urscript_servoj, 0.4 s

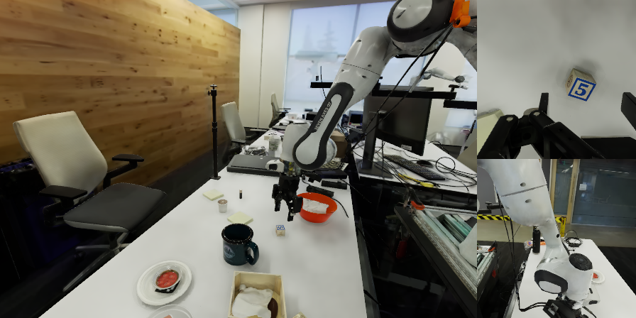R joints -44 42 16 -124 -9 165 -63, 496 -215 77, 7 12 -99, -65 76 5, 76. Camera 474 556 564, 24 -91 -33, -97 -25 1
servoj([-0.7673, 0.7283, 0.2815, -2.1624, -0.1585, 2.8733, -1.0945])
rq_move(36)

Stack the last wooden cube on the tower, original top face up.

servoj([-0.4460, 0.7114, 0.0513, -2.1485, -0.0884, 2.8778, -0.6575])
rq_move(35)
